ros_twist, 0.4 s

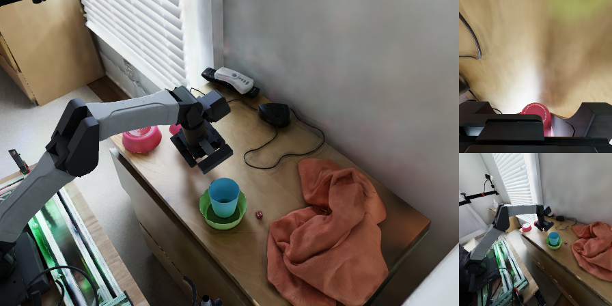R 546 108 50, 21 24 -95, -97 -4 -22, 60. Camera 236 -585 881, 34 55 -76, 85 -53 0

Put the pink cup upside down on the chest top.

twist: {linear: {x: 0.010, y: 0.000, z: 0.026}, angular: {x: -0.01, y: -0.04, z: 0.00}}
gripper: {position: 0.019}
